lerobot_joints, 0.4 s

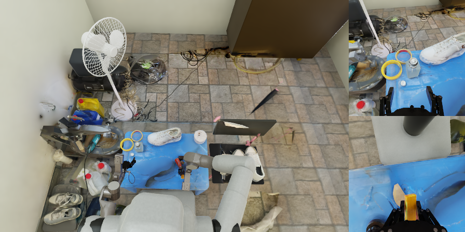R joints 74 30 -129 -86 -20 -18 38, 287 -121 71, -15 13 -98, 16 98 11, 24. L joints 36 13 2 -120 -10 29 1, 366 240 194, 81 -11 -58, -12 -99 1, 70. Camera 70 -48 1410, 45 -1 -89, 1 -100 1
{"right_j1.pos": 74.0, "right_j2.pos": 29.8, "right_j3.pos": -128.9, "right_j4.pos": -86.5, "right_j5.pos": -20.2, "right_j6.pos": -17.8, "right_j7.pos": 38.2, "right_grip.pos": 34, "left_j1.pos": 36.2, "left_j2.pos": 13.5, "left_j3.pos": 1.6, "left_j4.pos": -120.5, "left_j5.pos": -9.7, "left_j6.pos": 29.5, "left_j7.pos": 0.6, "left_grip.pos": 100}

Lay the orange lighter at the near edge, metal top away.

{"right_j1.pos": 69.6, "right_j2.pos": 24.7, "right_j3.pos": -128.2, "right_j4.pos": -79.0, "right_j5.pos": -21.3, "right_j6.pos": -29.6, "right_j7.pos": 36.6, "right_grip.pos": 0, "left_j1.pos": 36.2, "left_j2.pos": 13.5, "left_j3.pos": 1.6, "left_j4.pos": -120.5, "left_j5.pos": -9.7, "left_j6.pos": 29.5, "left_j7.pos": 0.6, "left_grip.pos": 100}
